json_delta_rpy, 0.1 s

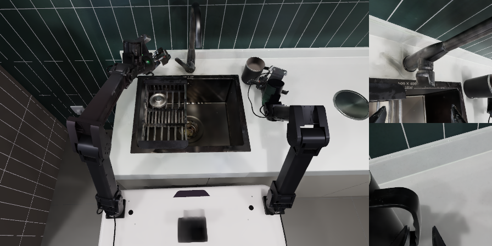R 543 -356 61, 93 -24 -29, -29 -94 -15, 22. L 535 115 192, 68 -54 -49, -10 -73 67, 59. Camera -112 43 869, 47 -1 -89, -2 -100 0

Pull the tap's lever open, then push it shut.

{"right": {"position": {"x": -11.5, "y": 2.9, "z": 10.6}, "grip": 0.26}, "left": {"grip": 0.68}}
